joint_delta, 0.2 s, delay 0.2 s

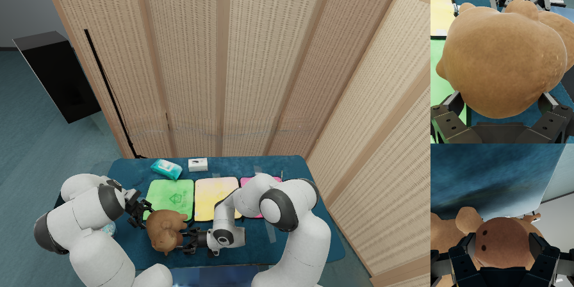R joints -13 28 48 -151 128 133 -33, 267 155 76, 7 93 -36, -94 19 29, 62. L joints 39 23 -11 -126 -25 101 97, 369 324 95, -36 -72 -60, -93 26 24, 85. Camera -96 10 1159, 69 -3 -72, -3 -100 2

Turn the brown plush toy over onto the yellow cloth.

R383454523482323409806501 L446613509637525333278499
